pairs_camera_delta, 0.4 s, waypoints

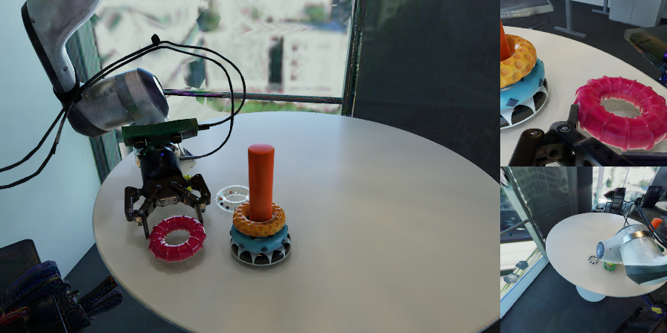R -128 110 589, 33 74 -59, -94 18 -30, 87. Camera 414, 0 -88 -48

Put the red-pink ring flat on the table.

position x=+0 y=+0 z=+7 rotation rx=-0.3 ry=+1.0 rz=+0.9 grip=-39
